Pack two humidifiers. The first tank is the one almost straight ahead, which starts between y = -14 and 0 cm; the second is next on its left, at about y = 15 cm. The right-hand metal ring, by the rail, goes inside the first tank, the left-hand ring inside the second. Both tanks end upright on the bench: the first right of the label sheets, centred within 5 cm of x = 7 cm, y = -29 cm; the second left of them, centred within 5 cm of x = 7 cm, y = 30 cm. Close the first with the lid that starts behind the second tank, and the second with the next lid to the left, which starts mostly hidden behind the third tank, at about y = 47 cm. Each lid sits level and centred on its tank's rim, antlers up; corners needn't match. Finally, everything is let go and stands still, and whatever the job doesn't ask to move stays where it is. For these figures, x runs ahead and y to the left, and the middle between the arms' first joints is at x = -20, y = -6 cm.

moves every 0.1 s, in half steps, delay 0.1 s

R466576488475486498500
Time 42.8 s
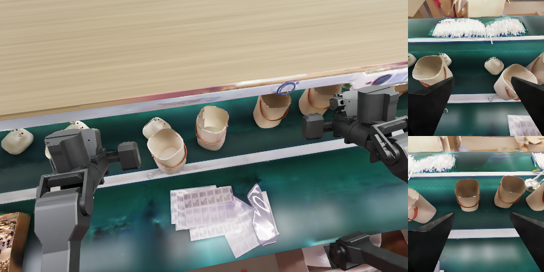C562 R583639339489565575599499516087 L437639314488566575599500516087

R409706443426462495500
R402738412412458494500
R450630438450478496500
R490526483490496498500
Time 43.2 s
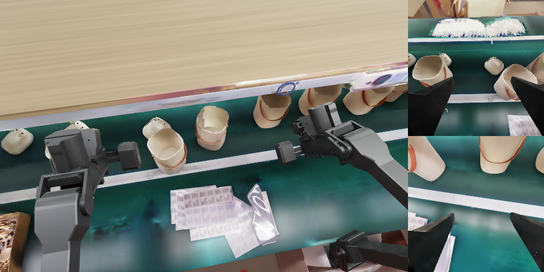C562 R569671327479590538594507534087 L437639314488566575599500516086

R500494504
hold
hold
hold
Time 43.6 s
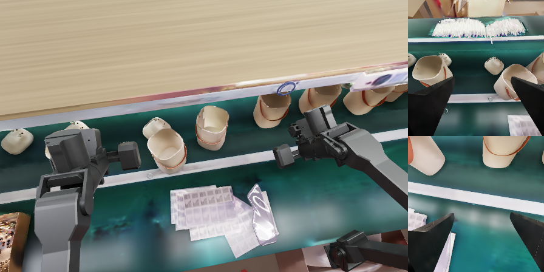C562 R569672327480591537593507535087 L437639314488566575599500516086

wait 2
R495506507493502506500
R489516528480508518500
R486524544470514526500
R490522539475512524500
R494512519488506512500
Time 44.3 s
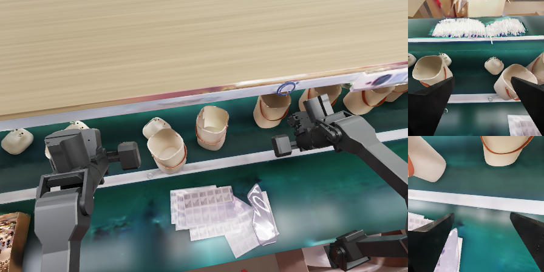C562 R567675333471592526594522526087 L437639314488566575599500516086

R497504503
hold
hold
hold
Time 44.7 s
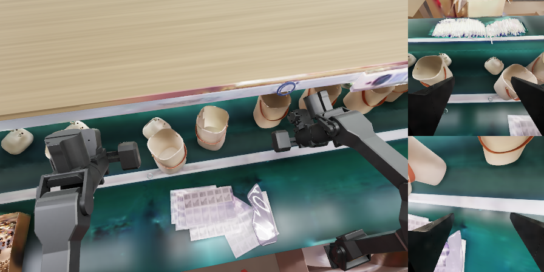C562 R567676334468592524593526524087 L437639314488566575599500516086

R489498511504496500500
R460490540516482502500
R420478573533464505500
R382468592547450507500
R357460594555444508500
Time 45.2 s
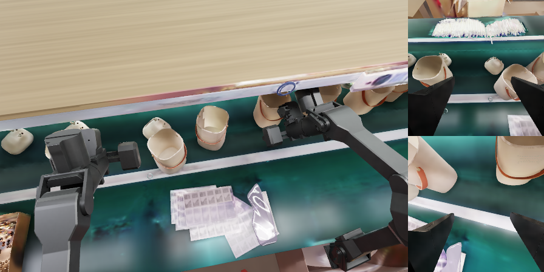C562 R556674344461587531587524542087 L437639314488566575599500516086

R348458584557446509500
R355460568553452507500
R379466547545460506500
R423480524529474503500
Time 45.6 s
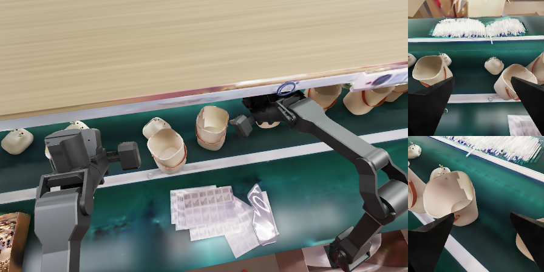C562 R527667359443570543565506576087 L437639314488566575599500516086

R468492509513490501500
R495500502
hold
hold
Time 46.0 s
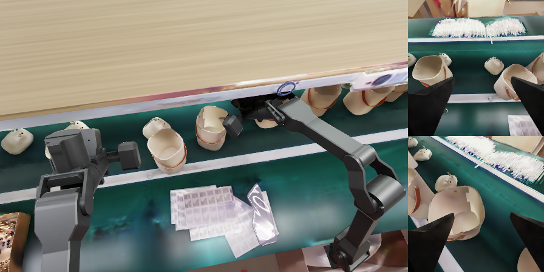C562 R520666361439565544558499581087 L437639314488566575599500516086

hold
hold
R497504503498500499460
R493508506497500497460
R488512512497498492474
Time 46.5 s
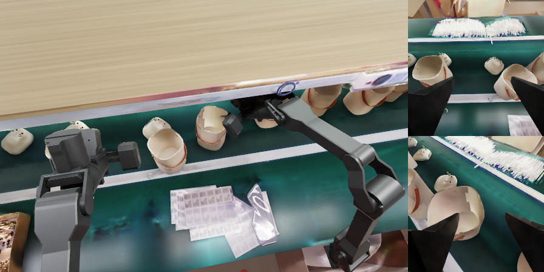C562 R520666362439566544558499581060 L437639314488566575599500516086

R485516515493498491500
R491510511496500494509
R492510510498500495483
R491512511496500494486
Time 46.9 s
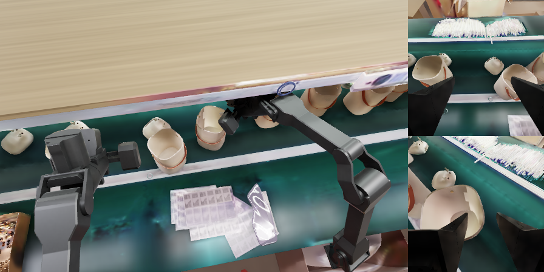C562 R518669364442570541558499582039 L437639314488566575599500516086

R492512510496498494500
R494514504496498494505
R496516505496498494500
R496516505
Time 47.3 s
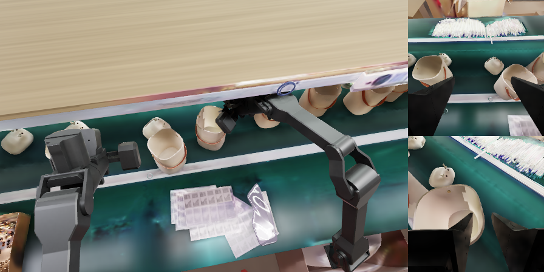C562 R516672365444574539557500582029 L437639314488566575599500516086

R498512504499500497500
R497510501499500497500
R499512502497500497500
R499508502
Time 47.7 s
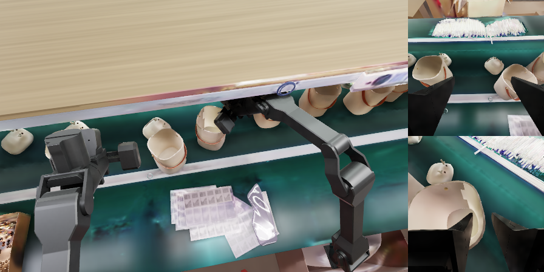C562 R516674366446575537557500582029 L437639314488566575599500516086

R500504500499500497471
R500502500501500498471
R501500503501500498486
R502502501500500500495
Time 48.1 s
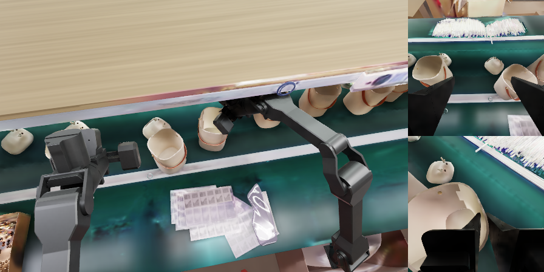C562 R515675365447576536556500583006 L437639314488566575599500516086

R502500501500500500495
R500502500500500500495
R500494500
R501486498
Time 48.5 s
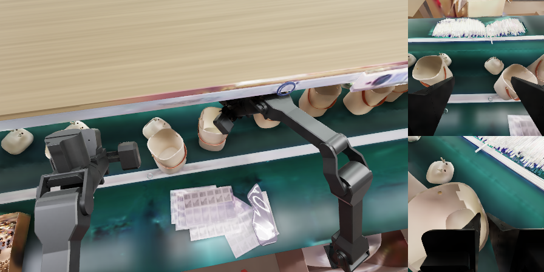C562 R515675365447576537556500583006 L437639314488566575599500516086

R500474500
R500468500
R500478500
R500490500
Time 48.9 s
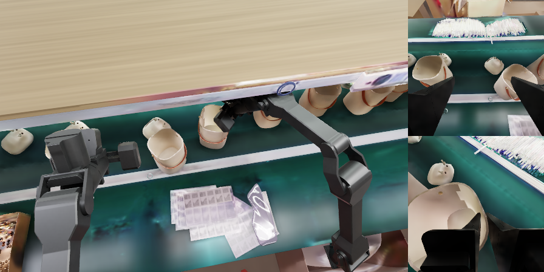C562 R516671366447577537556499583006 L437639314488566575599500516086

R498496499
R498494499
R498494499
R500496500
hold
L500518504497504501500
L502566516493514501500
L505622524488526504500
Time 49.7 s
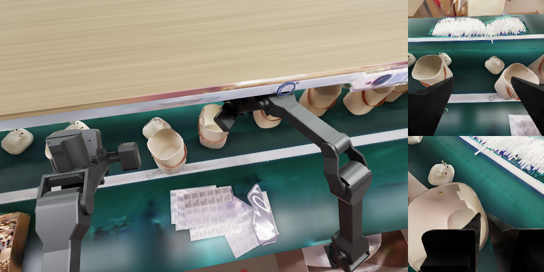C562 R516671366447577537556500583006 L437642315489566574599501514086

L509660519485536505500
L511666500488538504500
L513644484491532501500
L513592484496522500500
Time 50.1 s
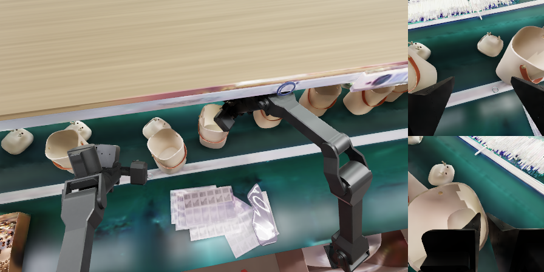C562 R516671366447577537556500583006 L439672316505573568600503490086

L508536492498510499500
L501506498
hold
hold
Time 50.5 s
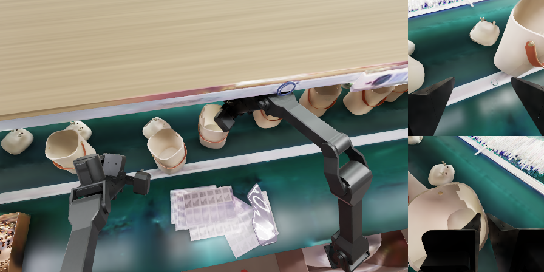C562 R516671366447577537556500583006 L440681314510574567599502484086

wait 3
L507512505500502500500
L521542517497510501500
L540580523494518500500
L552600520491522501500
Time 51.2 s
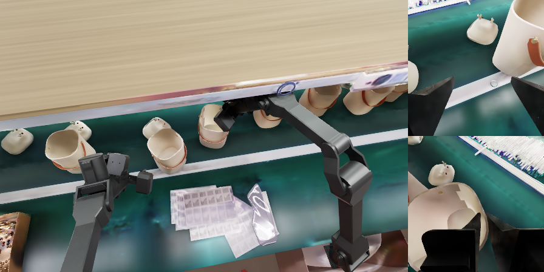C562 R516671366447577537556500583006 L443686316512575565598502480086

L552594511493522501500
L535566504496516500500
L515528500498508499500
L503506499
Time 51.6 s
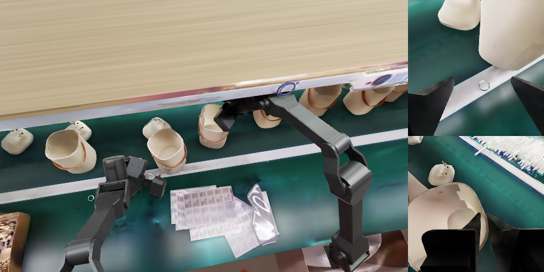C562 R516671366447577537556500583006 L451701318520577560594501467086

hold
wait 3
L501504498500500500460
L502508496500500500460
L502510496500500500470
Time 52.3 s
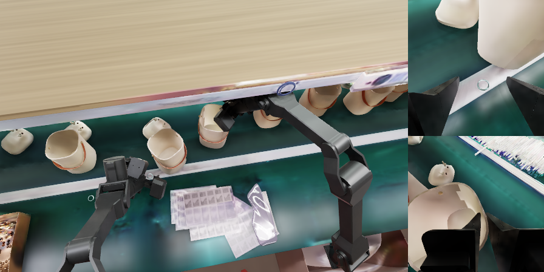C562 R516671366447576537556499583006 L451702317521577560594500467061

L499508497500500500491
L500508496499500502508
L501508498
L498510499
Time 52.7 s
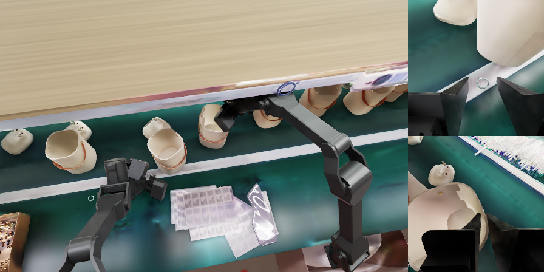C562 R516671366447576537556499583006 L452703317521577560594501467041

L500508500
L500510500
L500508500
L498506499
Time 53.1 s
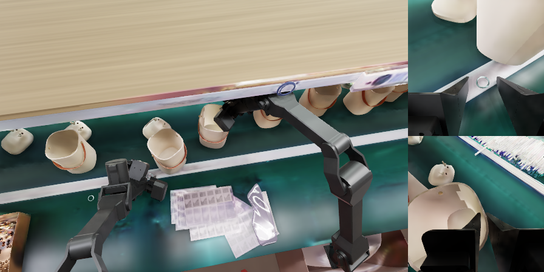C562 R516671366447576537556499583006 L452705317520577560594501467041

L500506500
L500500500
hold
hold
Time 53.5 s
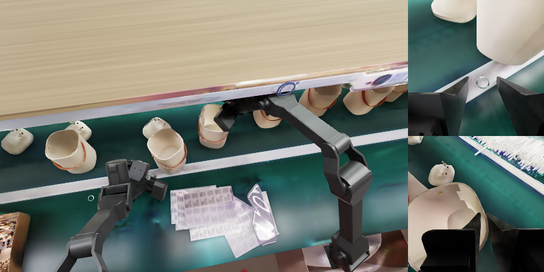C562 R516671366447576537556499583006 L452705317521577560594501466041

hold
hold
L500502500
L500502500500500500470
L502502501500500500470
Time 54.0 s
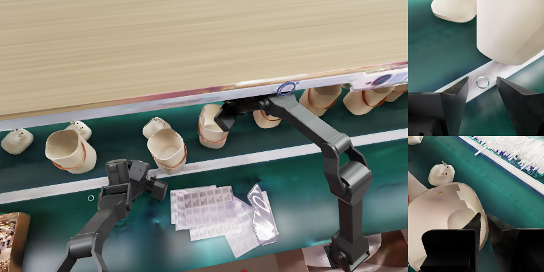C562 R516671366447576537556499583006 L452705317521577560594501466035

L500502500500500500483
hold
hold
hold
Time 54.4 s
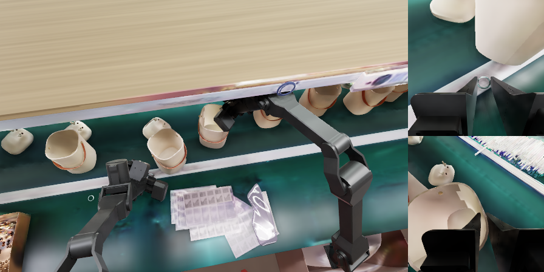C562 R516671366447576537556499583006 L452705317521577560594501466017

L500490500500500500506
L500480500
L500458500
L502442501
L502458501
